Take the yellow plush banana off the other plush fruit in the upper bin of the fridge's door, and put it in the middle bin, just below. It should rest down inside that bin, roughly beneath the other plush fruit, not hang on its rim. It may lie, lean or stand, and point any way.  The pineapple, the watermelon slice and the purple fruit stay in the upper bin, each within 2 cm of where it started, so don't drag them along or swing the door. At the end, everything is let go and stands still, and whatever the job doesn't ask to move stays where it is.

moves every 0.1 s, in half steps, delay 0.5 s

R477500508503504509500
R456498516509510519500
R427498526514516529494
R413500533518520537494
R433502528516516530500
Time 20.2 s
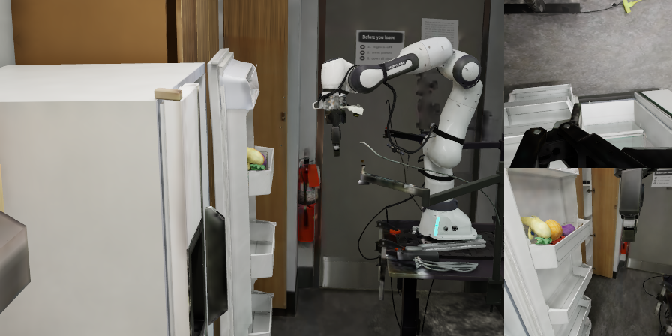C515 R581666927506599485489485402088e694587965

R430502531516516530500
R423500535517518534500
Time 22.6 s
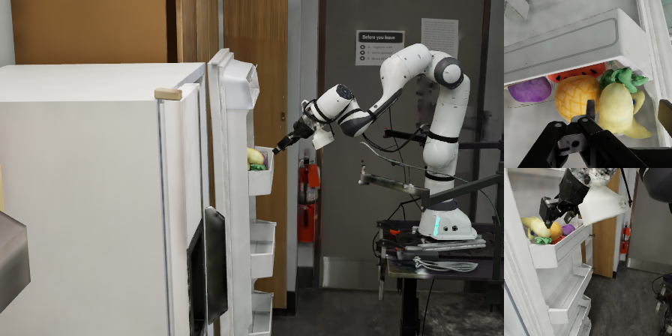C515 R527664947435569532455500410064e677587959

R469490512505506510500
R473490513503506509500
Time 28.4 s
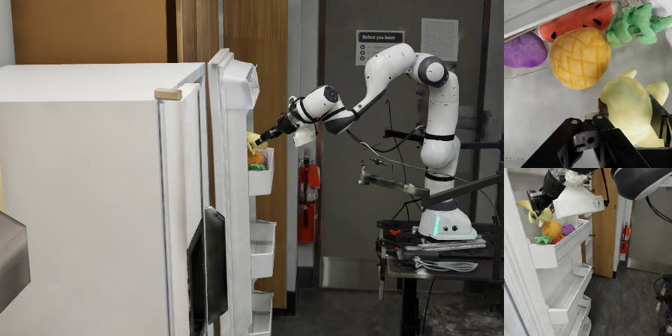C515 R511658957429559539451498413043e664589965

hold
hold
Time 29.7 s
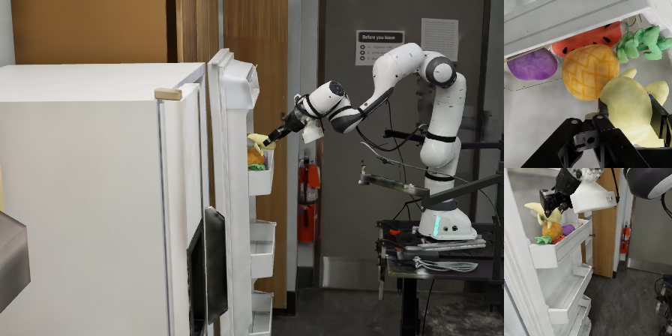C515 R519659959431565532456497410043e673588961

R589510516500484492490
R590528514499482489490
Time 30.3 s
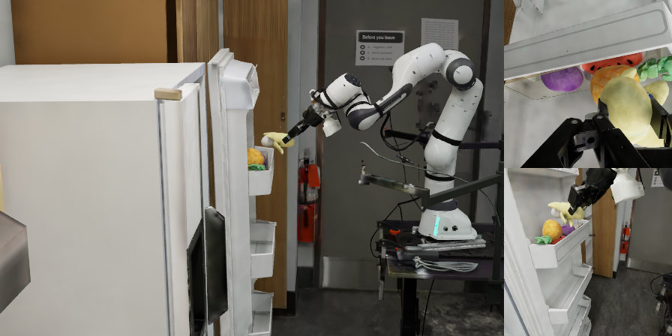C515 R537658965434570526463499407042e692587958

R539584503497478489490
R529570500497482491490
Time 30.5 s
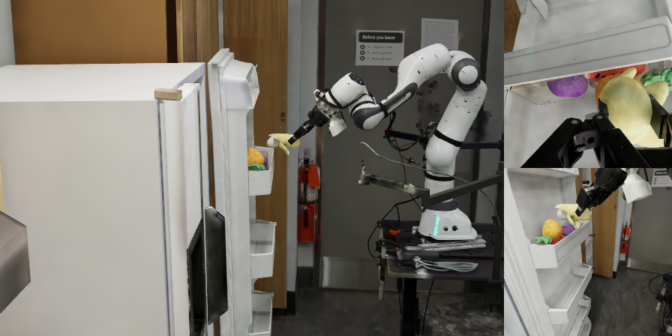C515 R541659966435572524465500406042e696588959

R518576497496482493490
R506582493498480493490
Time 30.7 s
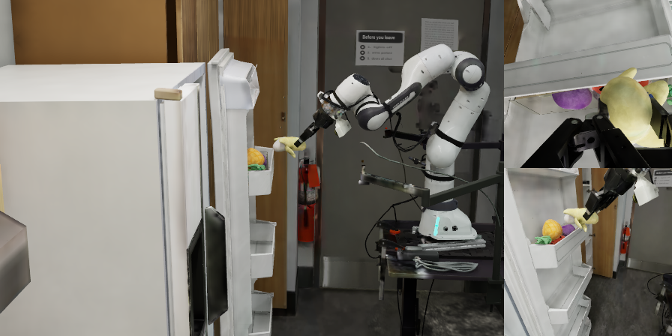C515 R548663969436574521470500405042e701588961

R500598494498480491490
R496584493498484491490
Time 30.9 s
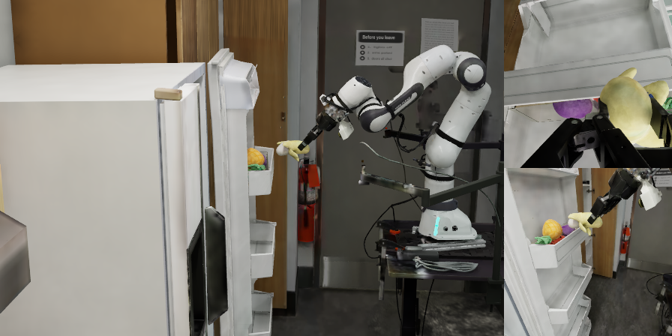C515 R551668970437576518473501404042e702588963

R493588494498482491490
R491590495498480491490
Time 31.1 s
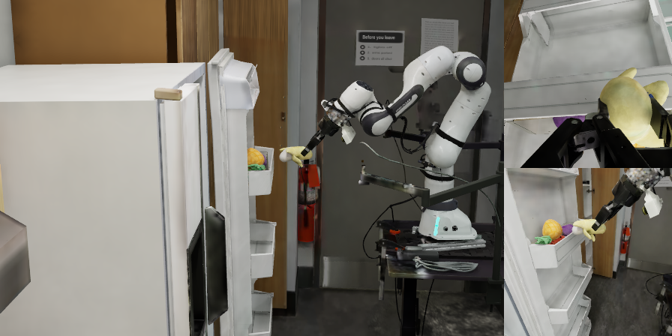C515 R554673971438577515477501403042e702588964

R493598496498480491490
R493584494498484493490
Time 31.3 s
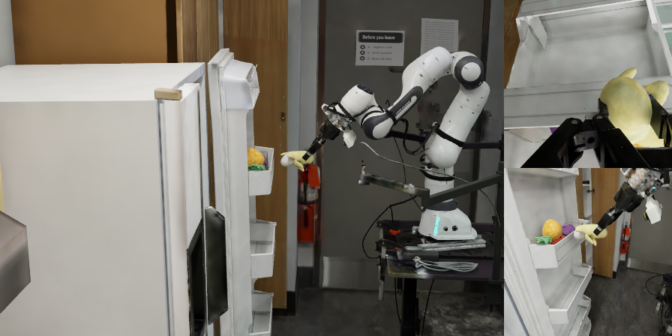C515 R555678971439578513480501402042e700588965

R489586495498484493490
R485590494498484493490
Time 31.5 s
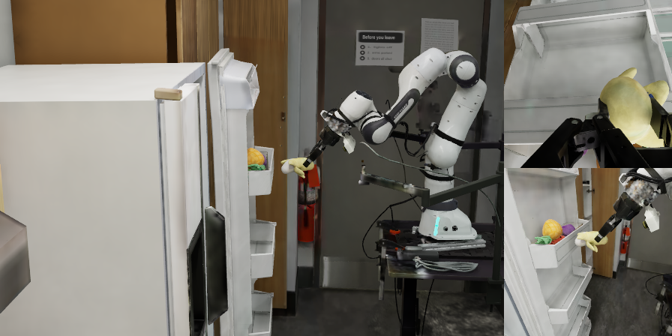C515 R555685972440579511483501401042e696587966

R482600497500484494490
R483584495500486494490
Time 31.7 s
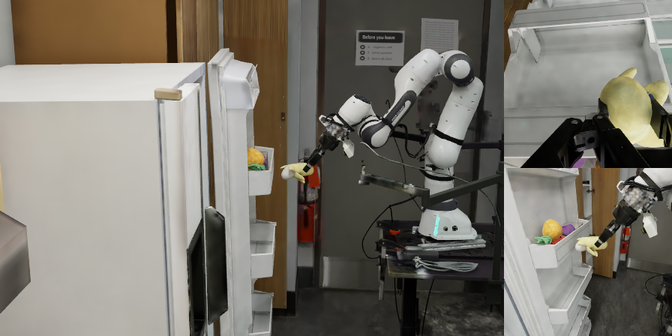C515 R555690972441580508487501401042e692587968

R472586496500490494490
R459586498501492496490
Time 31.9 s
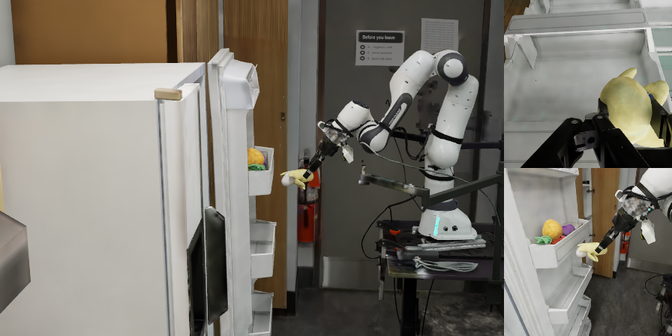C515 R555695973442581506490500401042e688586969

R446590501501494498490
R452576498
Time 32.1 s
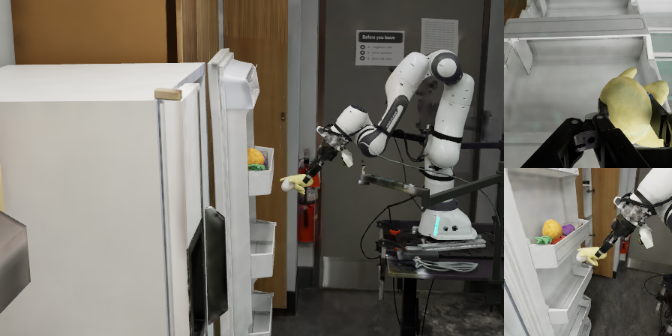C515 R554702973443582504493500400042e681586970

R442578499502498499490
R431576500504502501490
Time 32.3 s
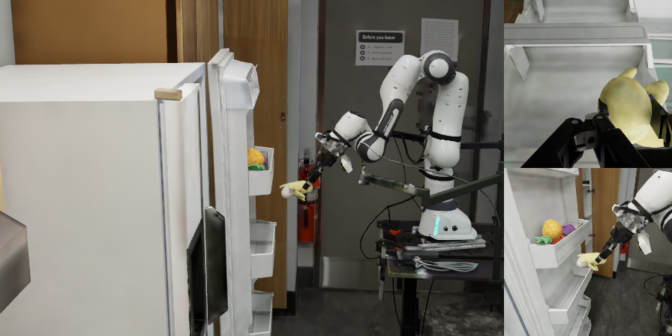C515 R554708974444583502495499400042e674587971

R420578501503504503490
R434566497
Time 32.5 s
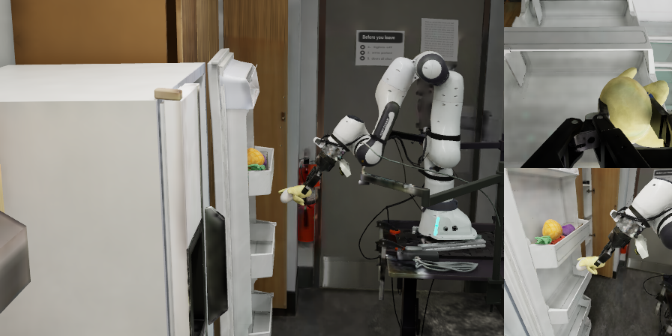C515 R553713974445583501496499400042e668588972

R431568500506502502490
R426570503505504504490
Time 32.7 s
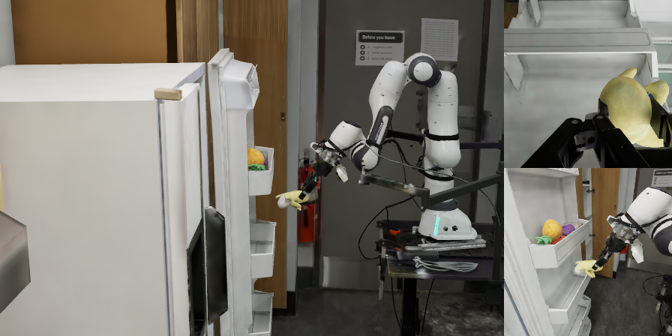C515 R551717975445583501496498400042e662589972

R416572502505506506490
R432560498505504504490
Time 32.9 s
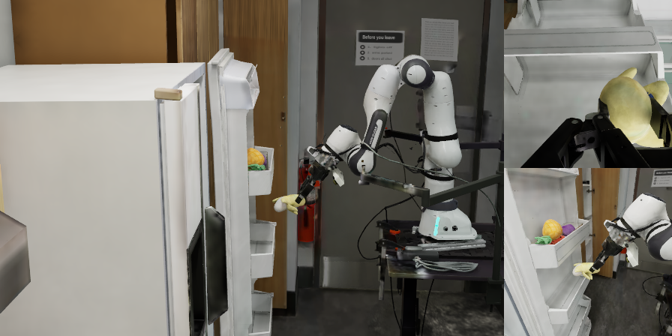C515 R547721975445583501495498400042e656592971

R430566498505504504490
R425568499505506506490
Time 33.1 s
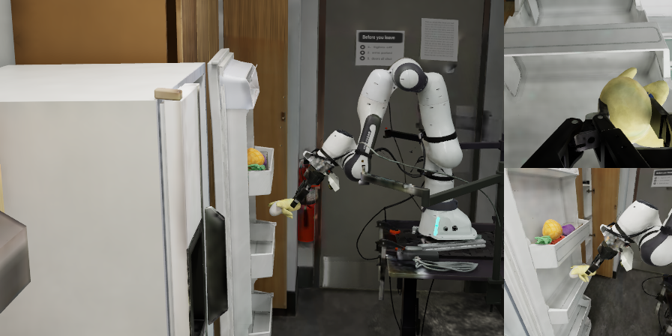C515 R542727976444583502492498400042e647595969

R419572499505508506490
R417582498504506507490
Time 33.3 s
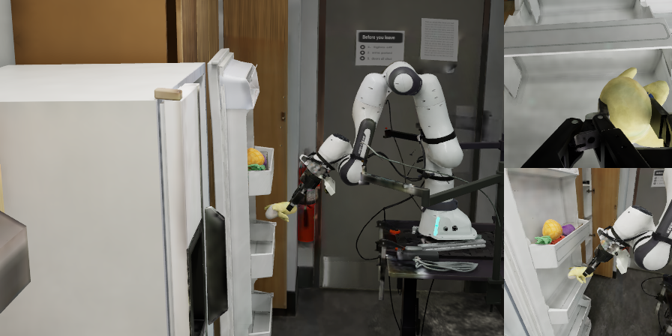C515 R538730977443582504490498401042e642599968

R416588496503504509490
R433574493502500507490
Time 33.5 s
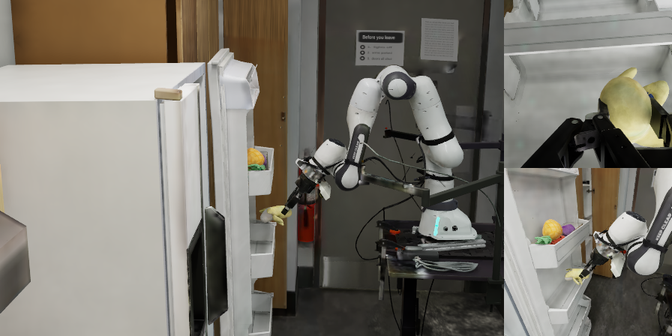C515 R534734977442582506488498401042e636603966

R433578493502500509490
R432578490503498509490
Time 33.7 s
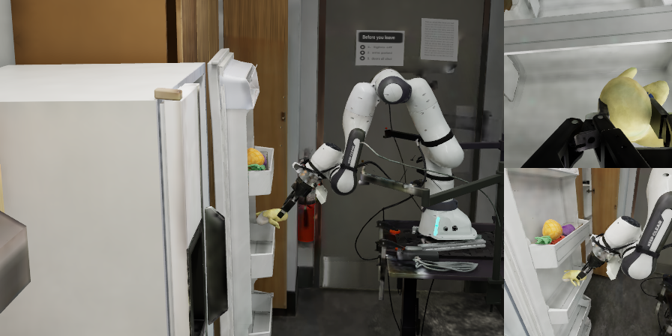C515 R529738978442581507486499401042e631606965

R438582492501498502490
R445588490499498496490
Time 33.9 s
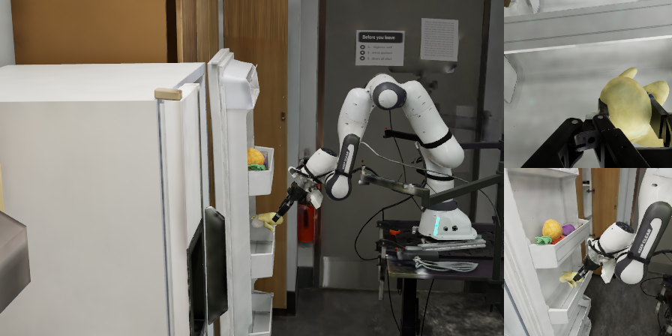C515 R525742979441580509484499401042e626611963

R455584489497498489490
R466580488496498480490
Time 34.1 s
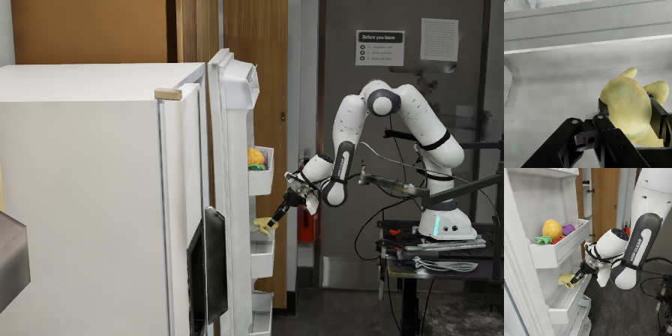C515 R520748979439579510483499401042e621617962

R477558487497498482490
R481550486497496480490
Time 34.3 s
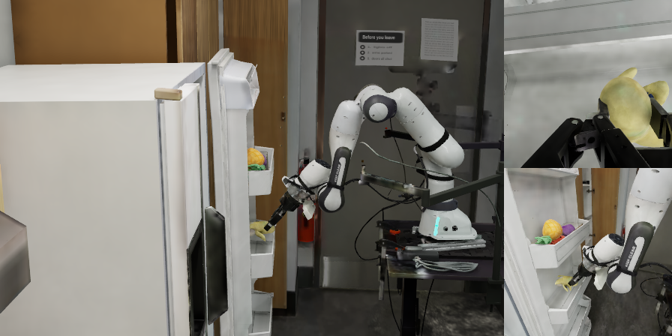C515 R517752980438578510483500401042e618622962

R486546485497496480490
R490548485498494479490
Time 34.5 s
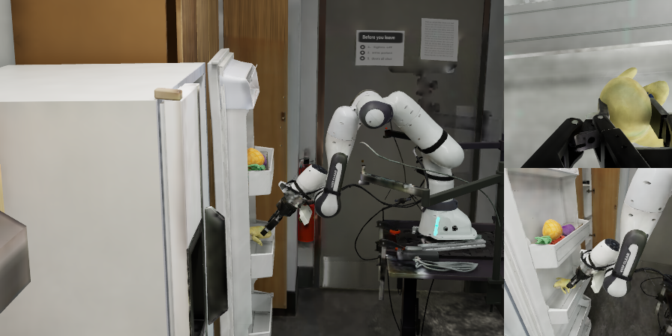C515 R514757980438578510483500401042e614627962

R492542485499494483490
R493540488500494485490
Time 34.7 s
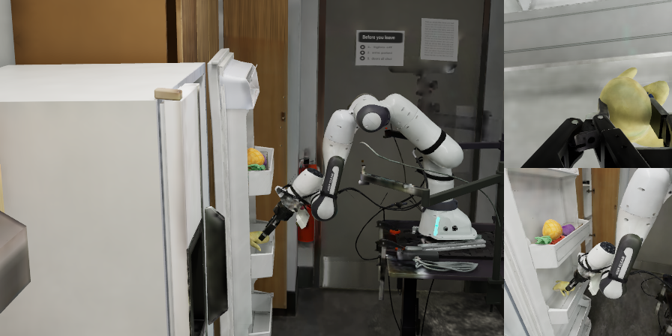C515 R512762980442580510482499402042e613630963

R495540488500494485490
R498540487500494485490
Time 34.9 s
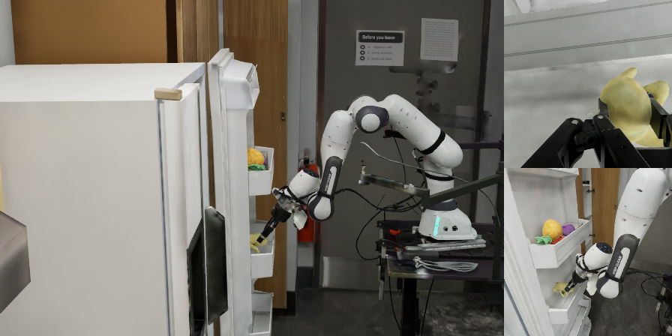C515 R511764980443582510482499402042e612631964

R496540486500494485490
R496540486500494485490
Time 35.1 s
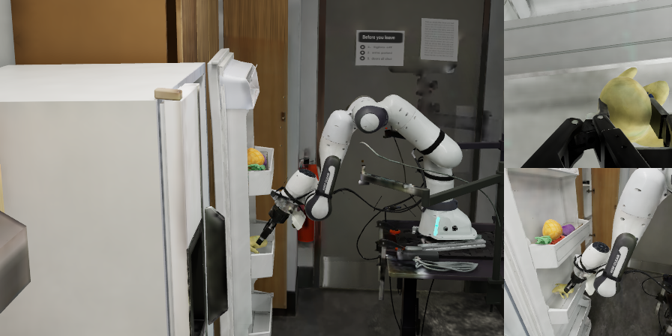C515 R510766980447584509481499402042e612632965

R498536487500494485490
R497530489501494490490
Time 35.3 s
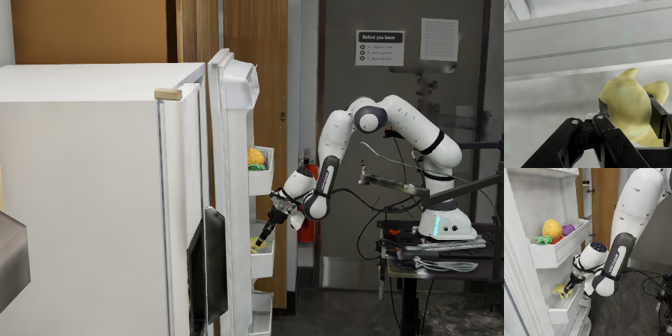C515 R510768980450586508481499402042e611633966

R499524489502492492490
R501522490502492492490
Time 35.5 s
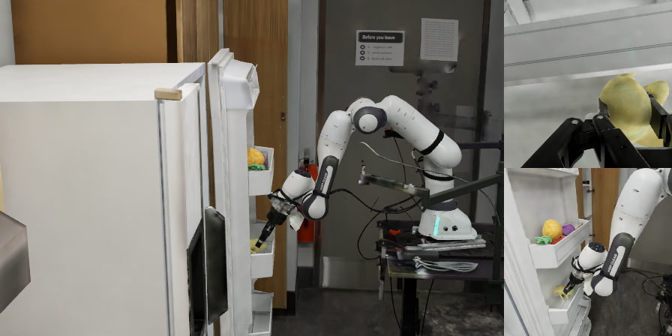C515 R510769980452587508481498402042e611634967

R503520488502492492490
R503520488502492492490
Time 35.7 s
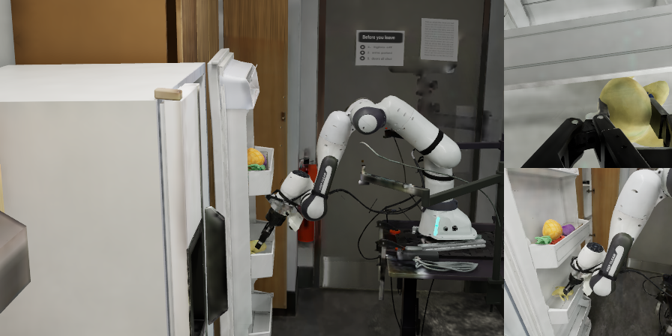C515 R509771980454588507481498402042e610634968

R501516490502494494490
R500512494
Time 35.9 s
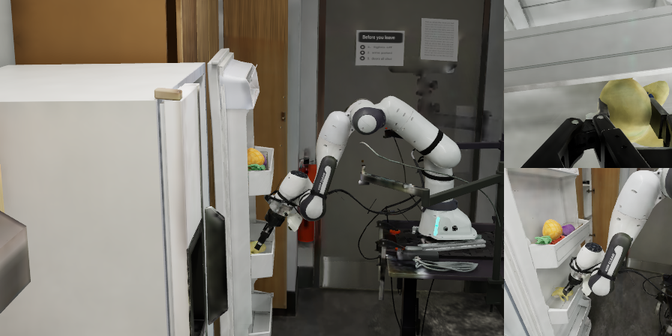C515 R509771980454589507481498402042e610635968

R499506498
hold
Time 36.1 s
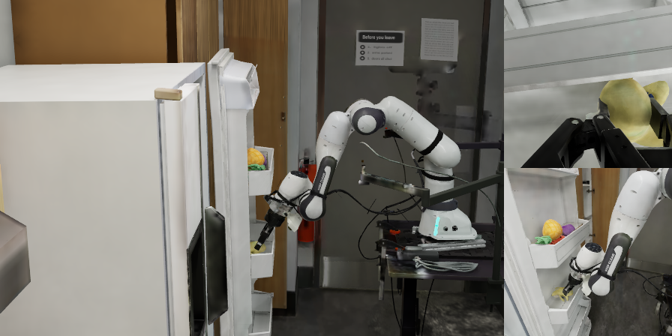C515 R509772979455589507481498402042e610635969

hold
hold
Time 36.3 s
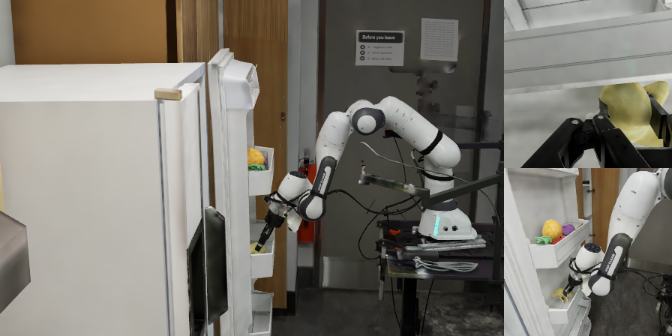C515 R509773979456590507483499402042e610635969

hold
hold
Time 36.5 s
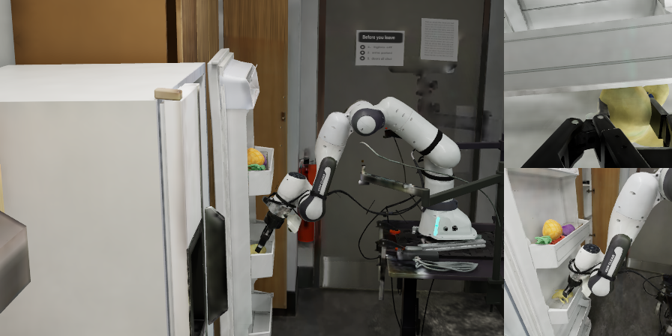C515 R509774978457590506484499401042e610636969

hold
R502498499500502500529
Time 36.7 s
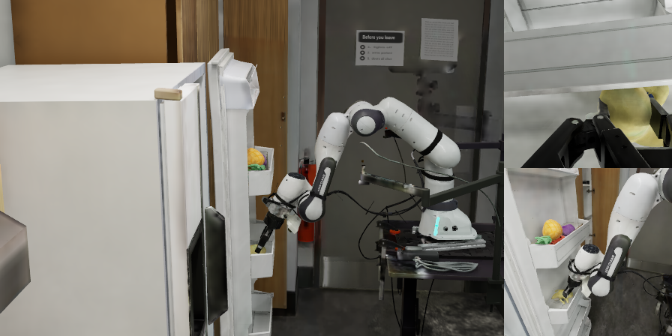C515 R509774978457590506485500401042e609636969

R502498499500500500529
R502498499500500500529
R502498499500500500522
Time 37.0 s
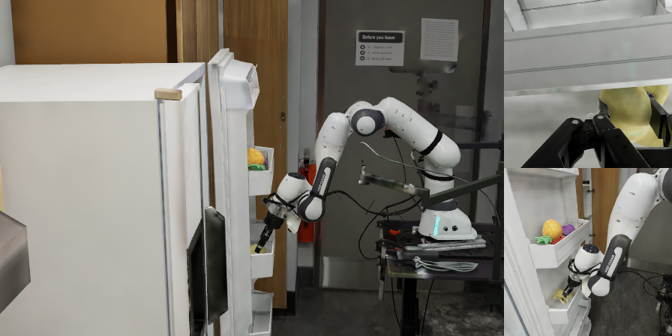C515 R509774978457590506484500401042e609636969

R502498501500500500513
R502498501500500500505
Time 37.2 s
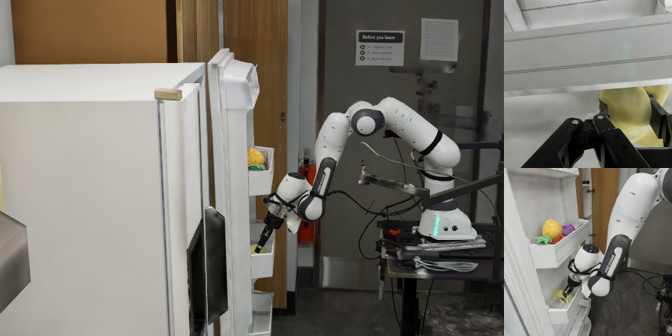C515 R509774978457590506484499401042e609636969

hold
hold
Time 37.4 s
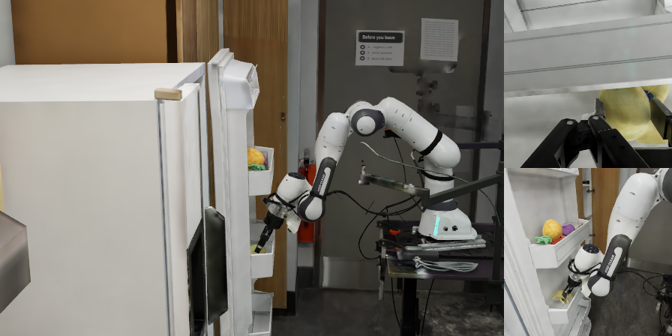C515 R509774978457590506484499401049e609636969

hold
hold
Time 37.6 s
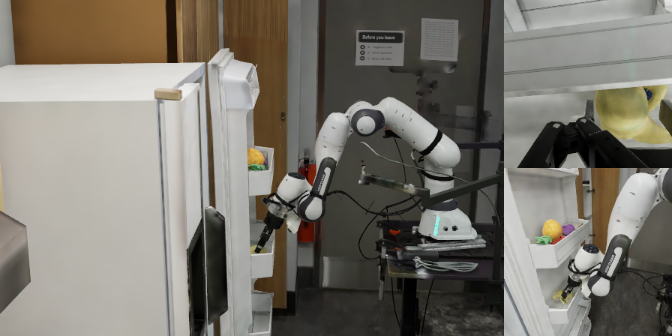C515 R509774978457590506484499401069e609636969

hold
hold
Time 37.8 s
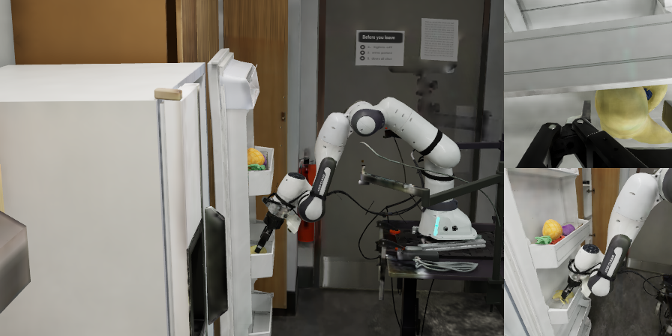C515 R509774978457590506484499401071e609636969

hold
R508472500502500513500
R516444501505502525500
R525420501508502536500
R535406500508502538500
R555396498507502527509
R570390498504504516509
R583380502503504505514
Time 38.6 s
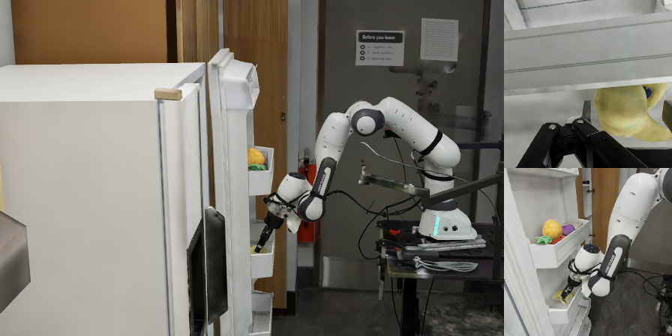C515 R509773978455589506484499401071e610636969

R593372503501504496507
R596364501500502492506
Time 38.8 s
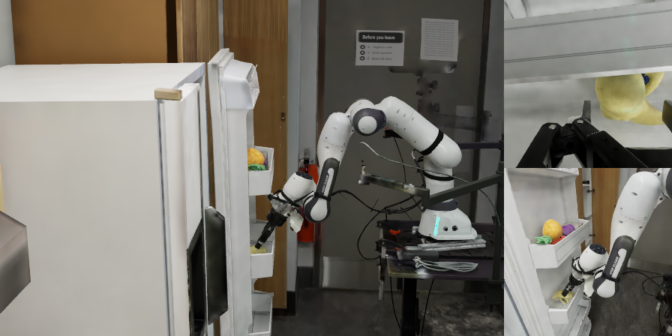C515 R509770979449586507485499401071e610635967

R600364500500502485500
R590380500502500486500
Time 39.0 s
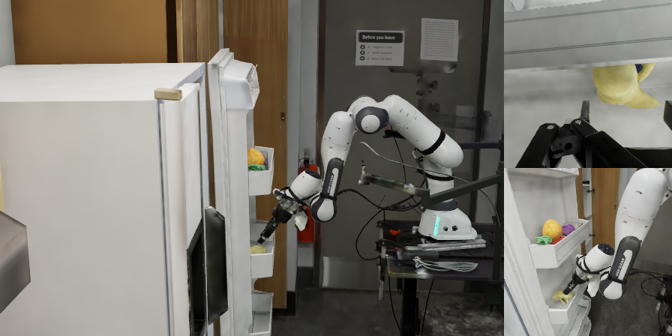C515 R512762977441580508485499401076e613630963

R578396498502500486500
R557432498501498490500
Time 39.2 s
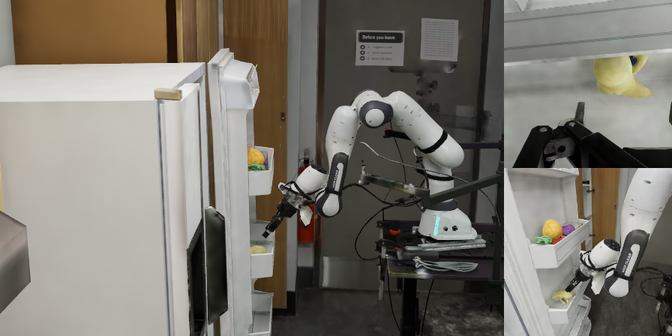C515 R517755977440580508485499401084e617624962

R537462501502498494500
R522484504
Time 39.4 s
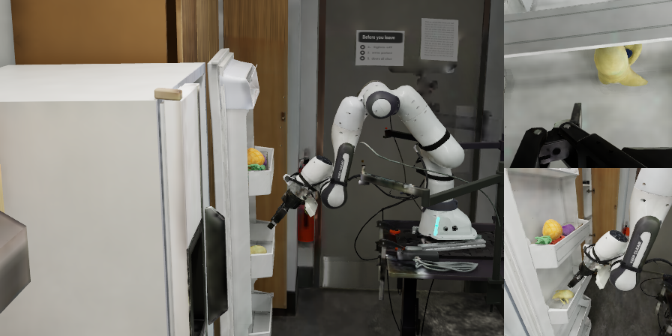C515 R522746977441580508483498401087e623615962

R511496505
R503498505
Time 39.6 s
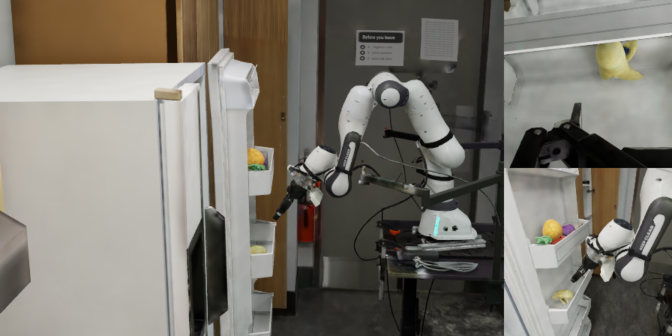C515 R526740977443582508483498401087e629608963

R498494506
R496494505
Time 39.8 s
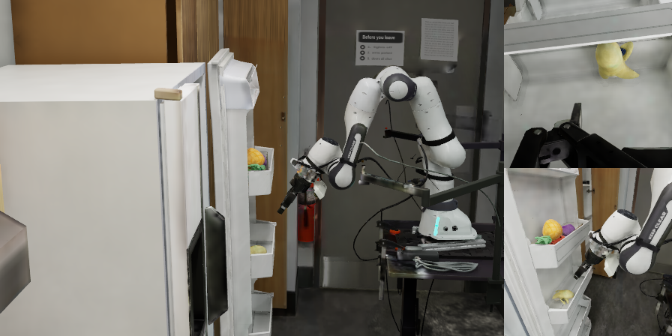C515 R531732977446584508483498401087e637602963

R497494503
R498494501
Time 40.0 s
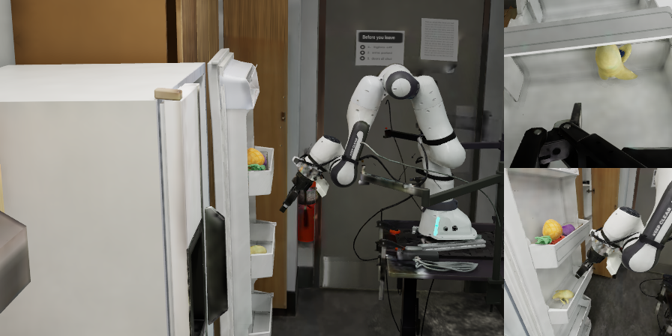C515 R533732976446584508483498401087e639600964

R498496499
hold
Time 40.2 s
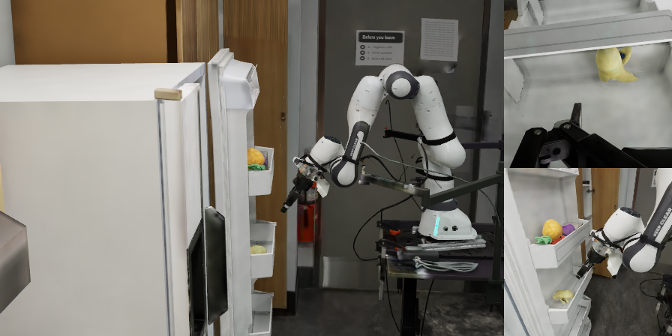C515 R533732977447584508484499401087e639600964

hold
hold
